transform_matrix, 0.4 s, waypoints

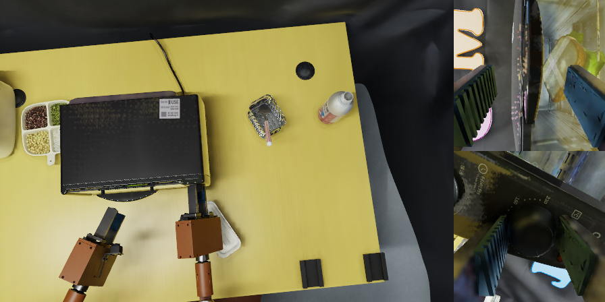R 440 19 141, 96 29 -3, -10 41 90, 35. L 341 192 210, 97 -16 -20, -21 -7 -97, 51. Camera 427 -65 1100, 14 3 -99, 20 -98 0
right matrix: -0.279 -0.100 0.955 0.440 0.861 0.415 0.295 0.019 -0.426 0.904 -0.030 0.141; gripper: 0.035
left matrix: -0.145 -0.215 0.966 0.341 -0.984 -0.069 -0.163 0.192 0.102 -0.974 -0.201 0.210; gripper: 0.051

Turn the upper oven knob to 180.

right matrix: -0.261 0.131 0.956 0.440 0.889 -0.353 0.291 0.019 0.376 0.926 -0.024 0.141; gripper: 0.000
left gripper: 0.050
